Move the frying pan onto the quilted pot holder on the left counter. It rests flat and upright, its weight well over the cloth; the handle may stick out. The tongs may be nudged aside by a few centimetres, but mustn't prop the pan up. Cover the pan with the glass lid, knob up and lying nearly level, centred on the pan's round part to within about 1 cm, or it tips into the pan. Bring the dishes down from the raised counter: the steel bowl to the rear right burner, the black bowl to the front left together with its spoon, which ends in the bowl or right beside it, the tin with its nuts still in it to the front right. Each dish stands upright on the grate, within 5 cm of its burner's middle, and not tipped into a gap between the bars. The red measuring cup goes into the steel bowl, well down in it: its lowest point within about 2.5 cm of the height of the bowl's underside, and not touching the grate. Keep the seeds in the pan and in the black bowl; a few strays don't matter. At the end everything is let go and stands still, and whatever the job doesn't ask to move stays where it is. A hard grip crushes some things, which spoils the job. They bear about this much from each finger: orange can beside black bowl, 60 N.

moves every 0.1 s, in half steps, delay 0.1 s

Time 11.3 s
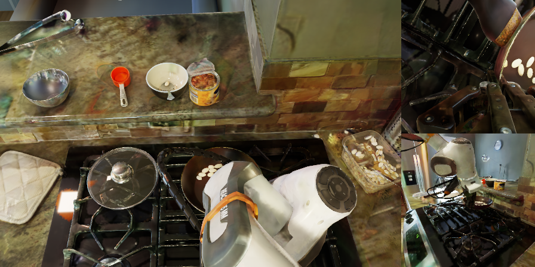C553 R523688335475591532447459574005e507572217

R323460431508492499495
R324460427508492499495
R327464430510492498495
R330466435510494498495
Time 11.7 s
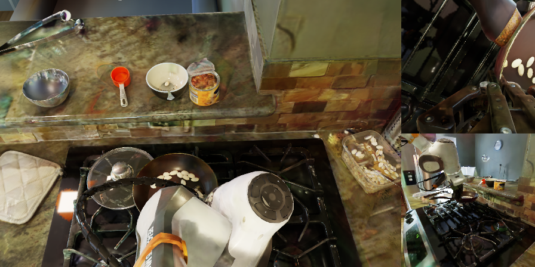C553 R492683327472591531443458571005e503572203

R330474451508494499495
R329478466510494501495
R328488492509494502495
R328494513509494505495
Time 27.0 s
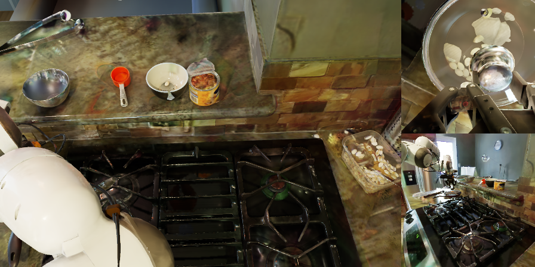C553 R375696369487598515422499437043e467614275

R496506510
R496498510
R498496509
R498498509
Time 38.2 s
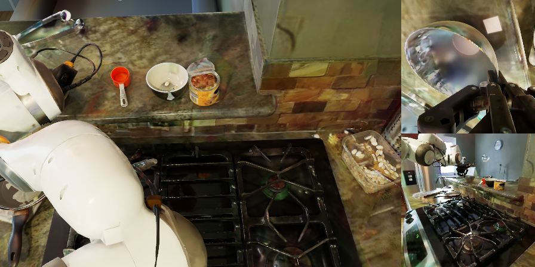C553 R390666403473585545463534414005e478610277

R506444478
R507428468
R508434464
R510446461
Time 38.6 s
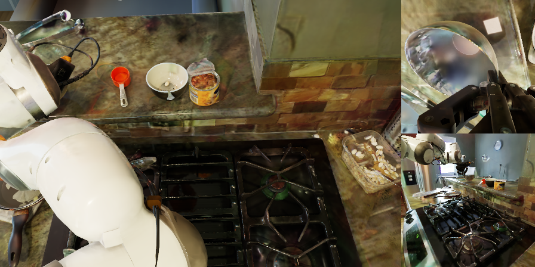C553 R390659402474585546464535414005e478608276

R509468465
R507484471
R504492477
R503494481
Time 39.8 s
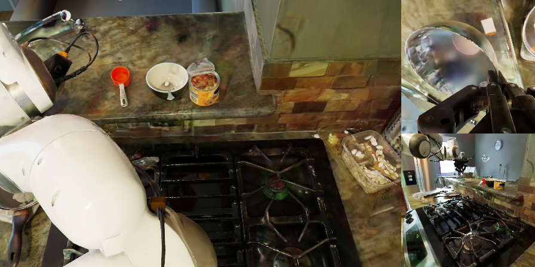C553 R392655397473585545464534413005e481602272

R496500504
R497500503
R497500503
hold
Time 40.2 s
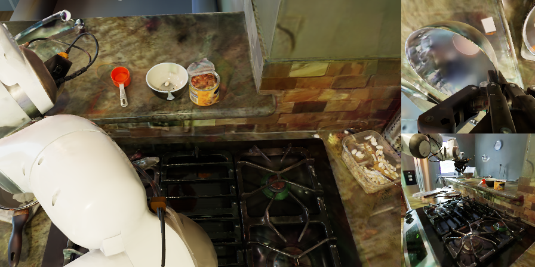C553 R392655397473585545464534413005e482601272

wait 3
R517500493500502500496
R534500482500504500496
R577500459500510500496
R614498435499514499496
R649496407500518497496
R672496388498520496496
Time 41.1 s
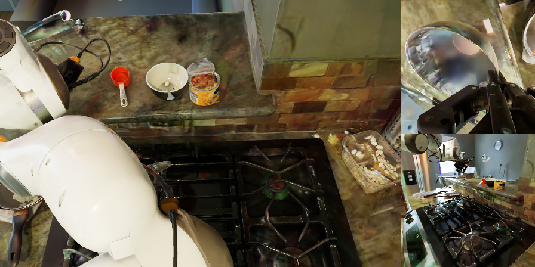C553 R402655394473584547459534415005e487594265

R685500373500522494496
R689502365498522493496
R689504362501522493496
R686502363501520493496
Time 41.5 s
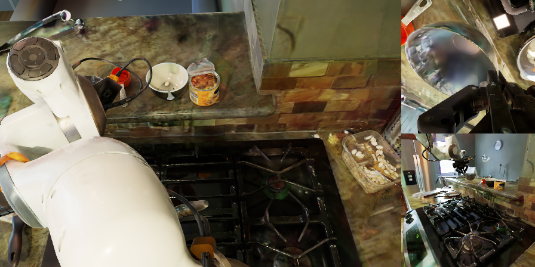C553 R424654383476585548451532419005e494581250

R685502370502520491496
R684500377504520493496
R686504392504520493496
R686506408505520494496
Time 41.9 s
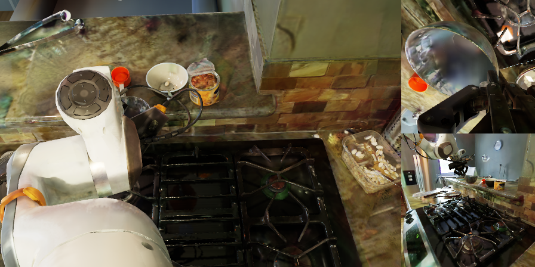C553 R454656366483585549441531426005e495573226

R684514431505518494496
R680522448504518496496
R675532471503516497496
R669538490503516497496
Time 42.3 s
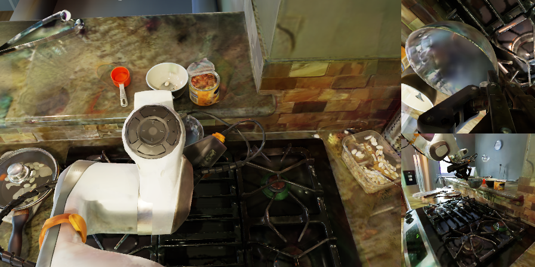C553 R480659358490585552434533433005e495571215

R665544507503514497496
R661546520503514497496
R658550530501514499496
R657554537501512499496
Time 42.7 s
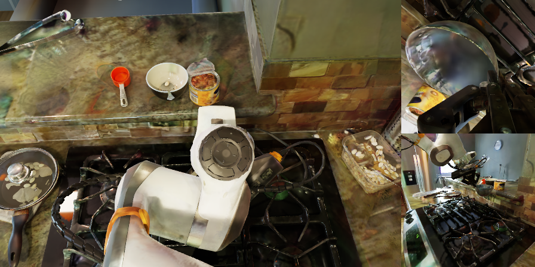C553 R511667357497585553426534442005e499571217

R648554541501512499496
R640550547501510499496
R618550551501508499496
R601554552501506499496
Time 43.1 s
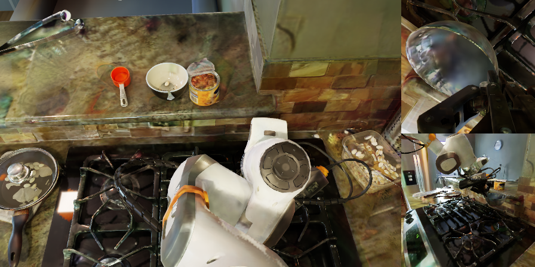C553 R535676358502585553421534449005e504572226

R568560550
R542566546
R518560540
R505552537
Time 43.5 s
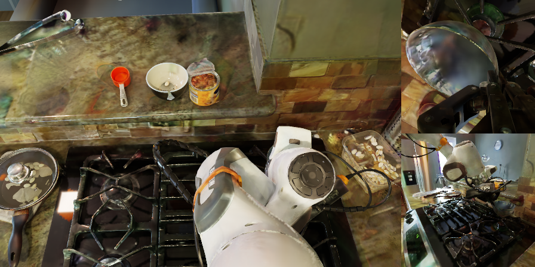C553 R545686360504585553419534452005e507575235

R495538536501494499496
R491530535503494500496
R491520535503494500496
R492516533504494498496
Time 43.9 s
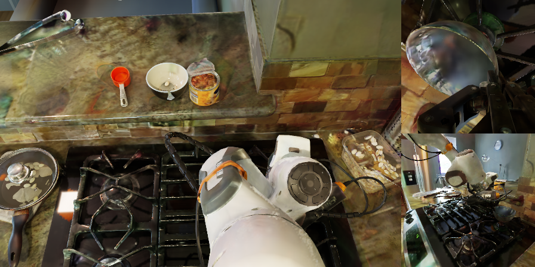C553 R545693360504585552419533452005e508576240

R492508533504494498496
R492504530501494499496
R490504529500494500496
R492504527500494500496
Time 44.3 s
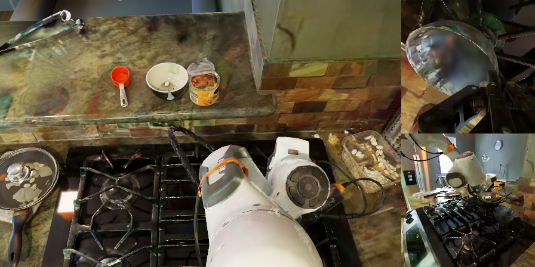C553 R546693361504584553419534452005e509577241

R490504526500494500496
R490504526500494500496
R492504525500494500496
R493504517
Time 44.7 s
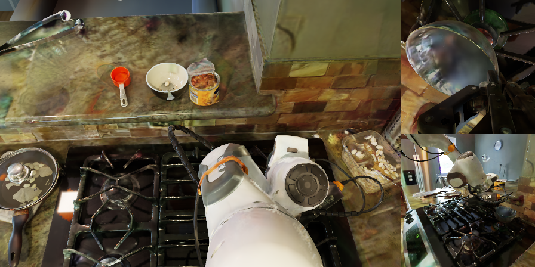C553 R545693363504584554420535452005e509577242

R496504510
R497504503
R498504496
R498504493
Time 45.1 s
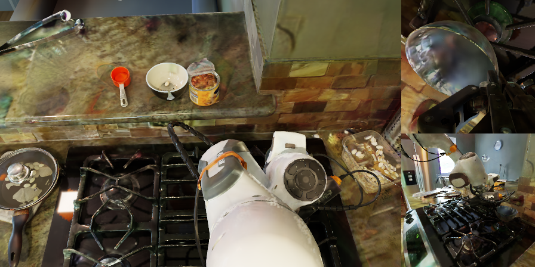C553 R545693365504584554420535451005e509578244

R497504492
R497504492
R497504492
R497504492
R497504492
R497504492
R497504492
R497504492499500501534
R497504492499500501534
R498502493500500500532
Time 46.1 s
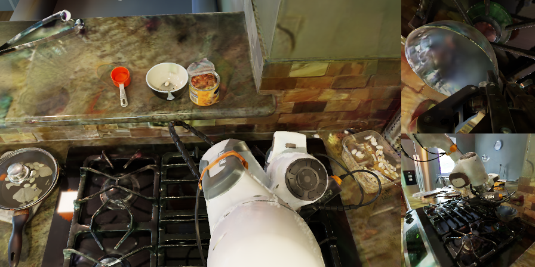C553 R544695364502585553420533450016e509578244

R503490503503500497522
R503484508504502496512
R505484510
R505484510
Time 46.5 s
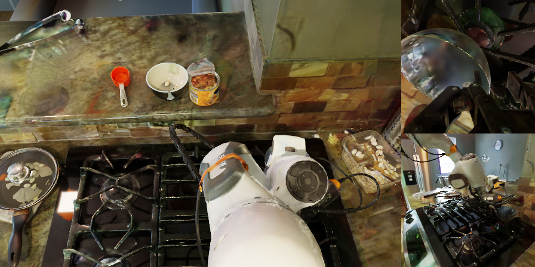C553 R544696363502585552421533449038e509578244

R503486508
R502488507
R499494504
R499498504
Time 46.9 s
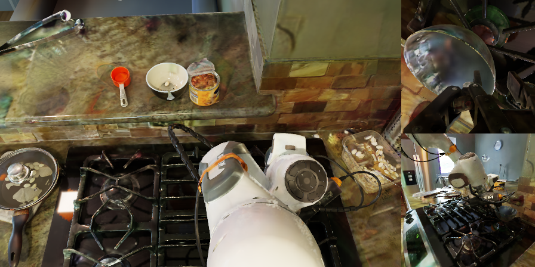C553 R545693364503584554421535450038e509578243

hold
hold
R502484489
R501468477
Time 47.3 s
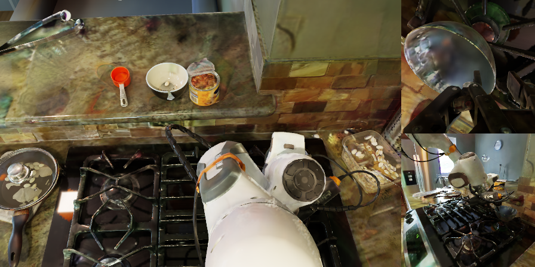C553 R544693364504584554420535451038e509577242

R495428469499498501500
R488396460
R456388504492494512540
R429394547487492518540
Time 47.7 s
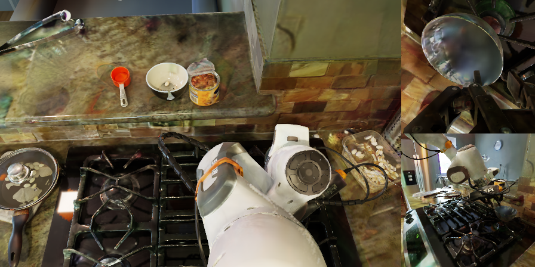C553 R544681364504584554421536450041e508575237

R409414593483488522540
R404432629480488525538
R408446649480488525528
R413458661480488525519
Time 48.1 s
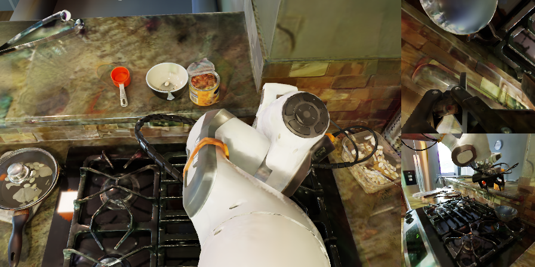C553 R529666376492587548421523444079e507576238

R423468659480488522510
R429472653481488521500
R438476640483488519500
R444478627485488516500
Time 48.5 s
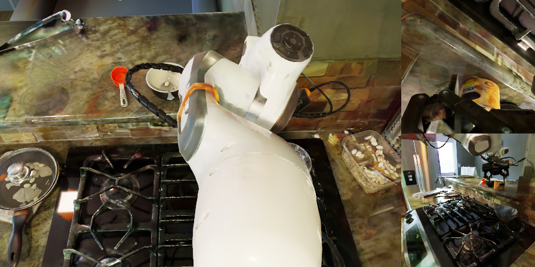C553 R517658395481589541422511439088e509582252

R454482609487490515500
R462484594488492513500
R471490575491494510500
R478494561492494509500
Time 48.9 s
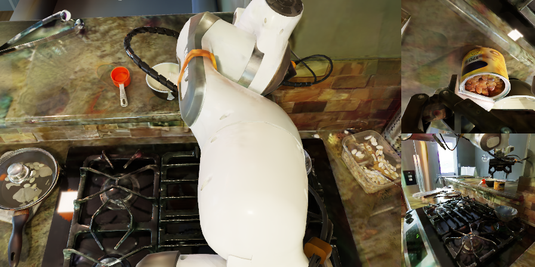C553 R510654408474590536423503436088e510591265

R487500542495494506500
R492504527496496504500
R497508516496496504500
R496508510495496503500
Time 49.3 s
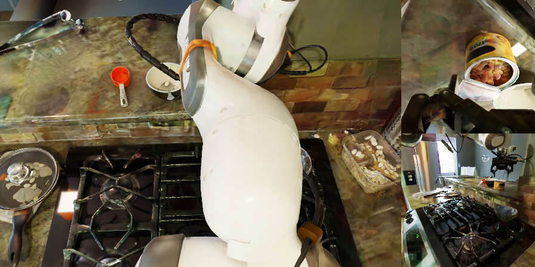C553 R509654412473590535424502435088e511596270

R498508506496496502500
R496508504
R498508506
R497506503
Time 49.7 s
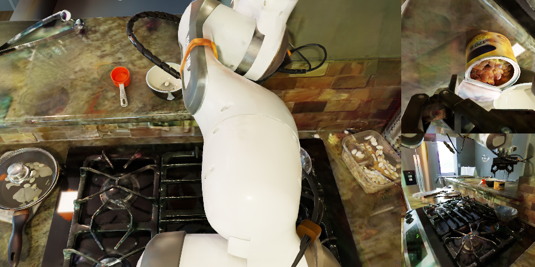C553 R508654413472590533425501434088e511597271

hold
hold
R503498497
R503496497
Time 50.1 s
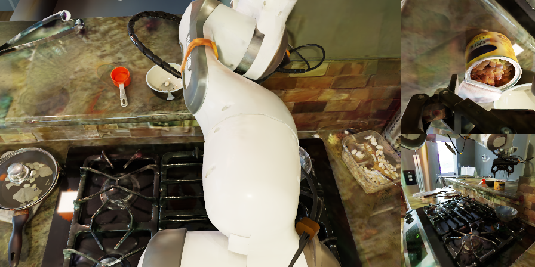C553 R508655413471590533425500434088e511599272

hold
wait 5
R498520496500502500500
R496540496500506500500
R494564495500508500500
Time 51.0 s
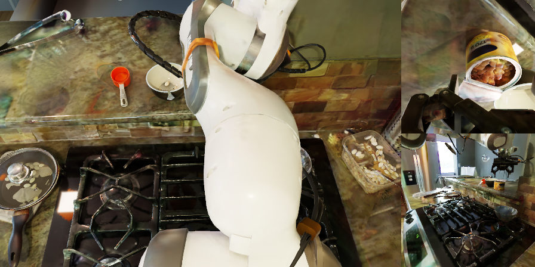C553 R508656413471590532425500434088e511599272

R493582496501512501500
R486576504503512500500
R481566510503512500500
R475540516504510501500
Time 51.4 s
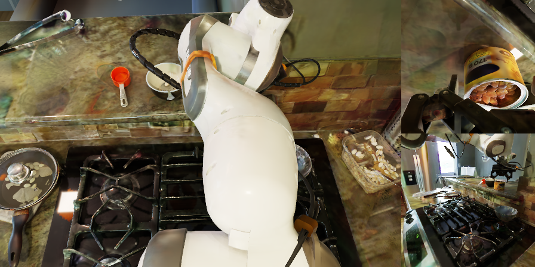C553 R507666413472590532423499436088e511599273

R476524521504508501500
R480512525504508501500
R483508528503508500500
R484506534503506500500
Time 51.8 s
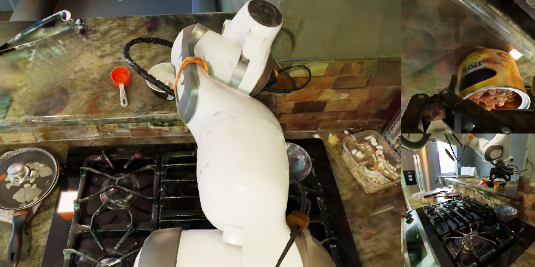C553 R504669414472590533422499437088e510600274

R484506536504506498500
R484508539504504498500
R484508536
R488508532
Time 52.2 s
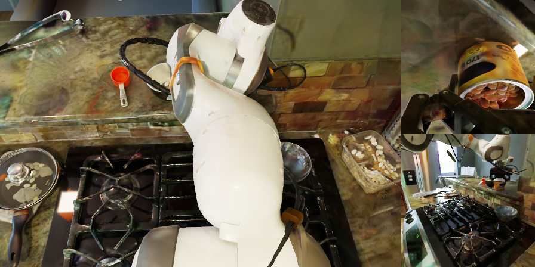C553 R502669417473590533422499438088e509602275

R493506526
R497504519
R500504516
R499502513500504500460
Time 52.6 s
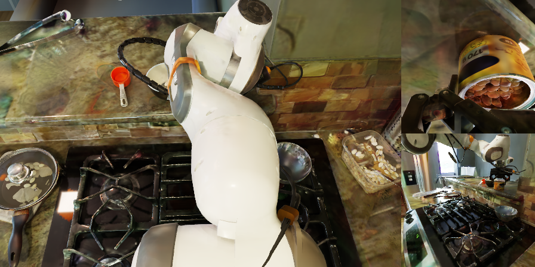C553 R501670418473590534422500438088e509603277

R499504513500504500460
R499504510500504500460
R499506507500502500460
R500504503500502500460
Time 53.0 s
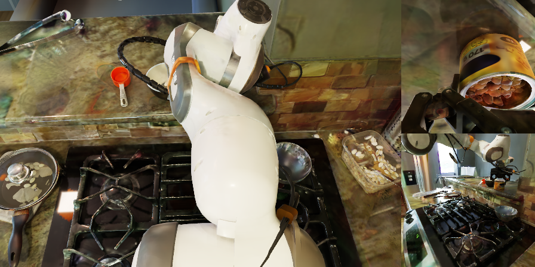C553 R501669420473590535421500439084e509604277

R501504501500502500460
R500504500
R500504500
R501504499
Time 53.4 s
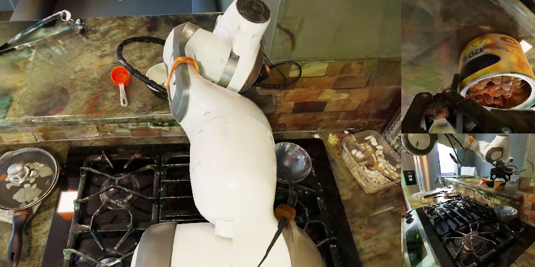C553 R501669420473590535420500440084e508604278

R501504499
R501484496
R501464493
R500446482
R501430469
R499426462
R499430456
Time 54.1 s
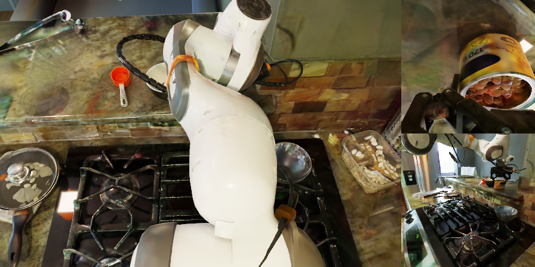C553 R501665420473590535420500440084e508603277

R499448459
R499464462
R498476466
R498480469
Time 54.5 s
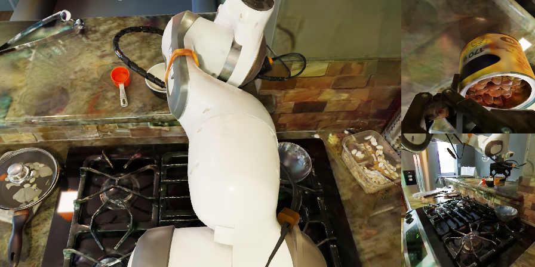C553 R501661418474590536420500440084e508601275

R498480472
R498478475
R500478476
R499482480
